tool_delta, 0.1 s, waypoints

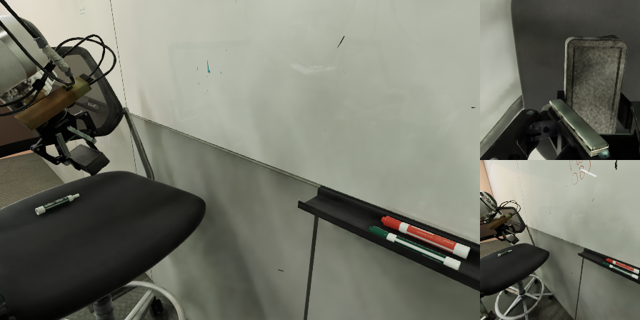R -371 266 662, 32 89 31, -56 45 -70, 50. Camera 305, 0 38 93, 100 0 0

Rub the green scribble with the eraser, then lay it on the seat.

R481539511477496497460
